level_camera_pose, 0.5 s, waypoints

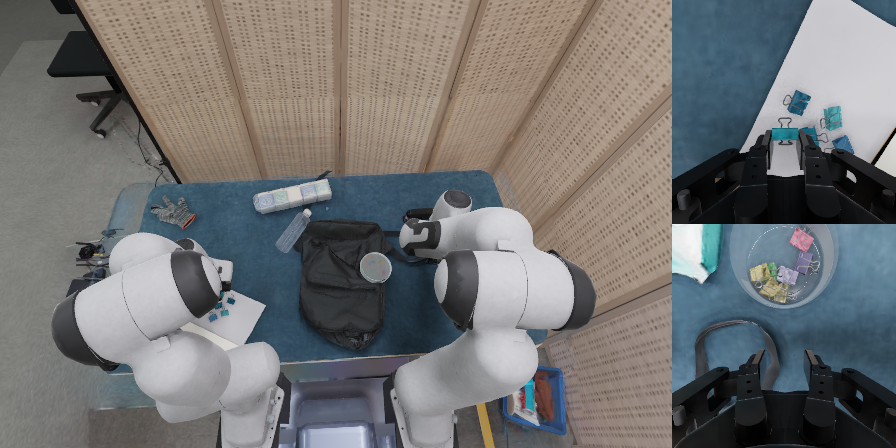R 309 1066 513, 0 100 0, 5 0 -100, 38. L -389 1109 393, 0 100 1, 5 1 -100, 23. Camera 1160, 0 86 51, 100 0 0
R577766378500600500505500400038 L403777348500600501505501400023

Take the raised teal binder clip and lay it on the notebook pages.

R577766378500600500505500400037 L402781348500600501505501400000
